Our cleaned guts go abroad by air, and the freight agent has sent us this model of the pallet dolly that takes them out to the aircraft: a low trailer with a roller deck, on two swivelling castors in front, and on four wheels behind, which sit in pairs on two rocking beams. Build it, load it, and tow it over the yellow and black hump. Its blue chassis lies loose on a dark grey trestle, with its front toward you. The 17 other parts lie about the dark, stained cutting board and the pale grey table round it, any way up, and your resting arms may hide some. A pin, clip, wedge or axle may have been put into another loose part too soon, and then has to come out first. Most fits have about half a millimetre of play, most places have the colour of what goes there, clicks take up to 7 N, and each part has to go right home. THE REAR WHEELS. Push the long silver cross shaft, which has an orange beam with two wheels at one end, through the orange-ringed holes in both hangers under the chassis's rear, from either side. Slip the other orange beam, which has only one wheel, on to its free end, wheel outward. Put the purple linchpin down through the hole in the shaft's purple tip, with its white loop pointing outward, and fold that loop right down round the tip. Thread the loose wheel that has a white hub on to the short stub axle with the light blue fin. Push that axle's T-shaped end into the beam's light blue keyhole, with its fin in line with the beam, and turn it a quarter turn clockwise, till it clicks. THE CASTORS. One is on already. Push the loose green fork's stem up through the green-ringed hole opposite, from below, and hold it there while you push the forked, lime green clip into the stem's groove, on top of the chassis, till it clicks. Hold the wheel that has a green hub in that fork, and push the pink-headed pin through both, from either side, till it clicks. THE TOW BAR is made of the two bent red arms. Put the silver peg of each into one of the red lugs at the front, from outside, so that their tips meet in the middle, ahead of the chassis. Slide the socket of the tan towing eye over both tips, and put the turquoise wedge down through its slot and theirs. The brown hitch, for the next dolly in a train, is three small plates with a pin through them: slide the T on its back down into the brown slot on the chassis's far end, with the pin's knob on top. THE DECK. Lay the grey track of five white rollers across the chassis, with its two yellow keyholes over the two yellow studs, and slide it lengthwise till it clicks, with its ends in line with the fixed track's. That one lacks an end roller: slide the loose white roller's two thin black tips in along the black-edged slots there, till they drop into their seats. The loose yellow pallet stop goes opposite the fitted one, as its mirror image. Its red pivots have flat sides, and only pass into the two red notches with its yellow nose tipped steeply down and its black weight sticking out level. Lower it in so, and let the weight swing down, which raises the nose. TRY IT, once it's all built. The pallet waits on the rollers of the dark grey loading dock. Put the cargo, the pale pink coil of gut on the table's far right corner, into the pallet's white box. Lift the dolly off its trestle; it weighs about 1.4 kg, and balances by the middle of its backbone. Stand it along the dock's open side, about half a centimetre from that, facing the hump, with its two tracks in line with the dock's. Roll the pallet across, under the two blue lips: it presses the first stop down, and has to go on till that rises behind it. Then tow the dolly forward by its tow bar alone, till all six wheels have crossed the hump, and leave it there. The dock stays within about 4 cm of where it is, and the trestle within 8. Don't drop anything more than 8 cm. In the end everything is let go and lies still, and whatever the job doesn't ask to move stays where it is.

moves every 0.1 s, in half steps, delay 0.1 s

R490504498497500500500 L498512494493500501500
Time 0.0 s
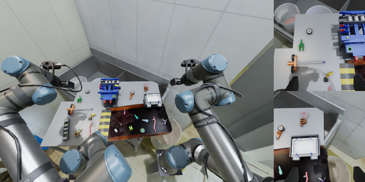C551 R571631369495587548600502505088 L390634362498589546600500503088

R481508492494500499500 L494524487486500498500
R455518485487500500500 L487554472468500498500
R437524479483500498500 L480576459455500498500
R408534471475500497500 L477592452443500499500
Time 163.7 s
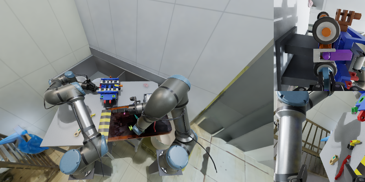C551 R459686350402519499516585550063 L408712429598496480499402517011

L508500501
L506500501
hold
hold
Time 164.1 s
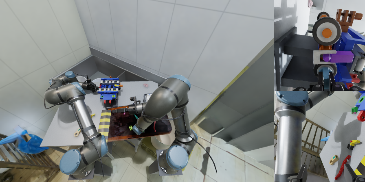C551 R459686350402519499516585550063 L409712430598496480499402517011

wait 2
L500500500508500501490
L500500500518500501490
L500500500538500503490
L500500500552500501490
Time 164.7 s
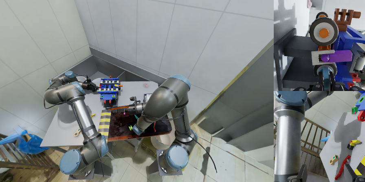C551 R459686350402519499516585550063 L409712430598498480500400510011

L500500500564500503490
L500502500564500503490
L500500500565500504490
L498500501565500504490
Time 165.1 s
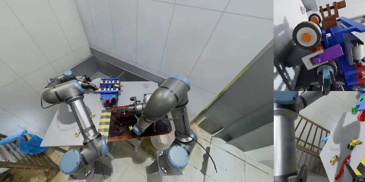C551 R459686350402519499516585550063 L409713429598509481502406466011

L498500501567500503490
L500500503564500503490
L500500503564500503490
L500500503564500503490
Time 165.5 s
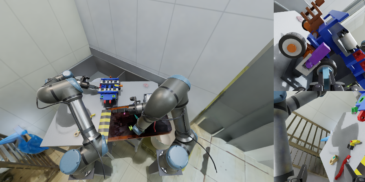C551 R459686350402519499516585550063 L409713430597518486504428431011

L498500501567500503490
L498500501567500503490
L498500501564500503490
L500500503561500502490
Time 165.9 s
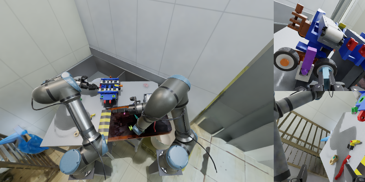C551 R459686350402519499516585550063 L409713430597524495505463407011

L498500501548500502490
L500500500535500502490
L500500500516500500490
hold
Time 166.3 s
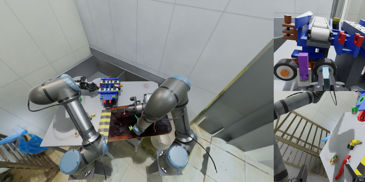C551 R459686350402519499516585550063 L409713430597525501505487401011

hold
hold
hold
L498502501500500500514
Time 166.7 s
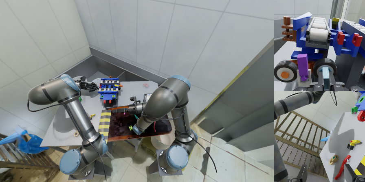C551 R459686350402519499516585550063 L409713430597525501505487401011

L498502501500500500514
L500500500500500500514
L500500500500500500505
L489496499
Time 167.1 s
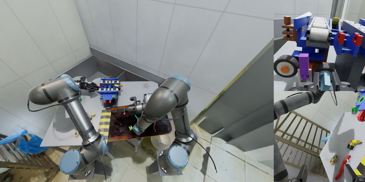C551 R459686350402519499516585550063 L409713430597525501505487401024

L479494499
L458490498
L448488499
L450488499
